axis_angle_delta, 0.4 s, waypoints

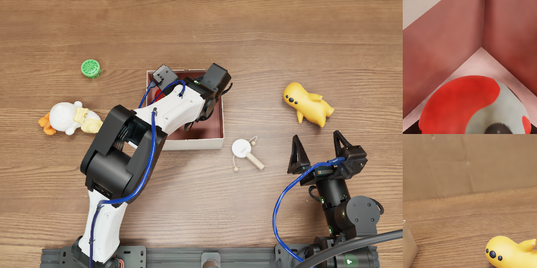R 245 -222 193, 98 16 -6, 15 -97 -18, 93. L 410 112 32, 44 50 -75, 73 -69 -2, 49. Camera 29 33 895, 31 -1 -95, -1 -100 1

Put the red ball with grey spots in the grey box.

right position: 0.0 0.0 0.0
left position: 0.0 0.0 0.0; rotation: 0.89 -0.45 0.12 0.1; gripper: 6.7
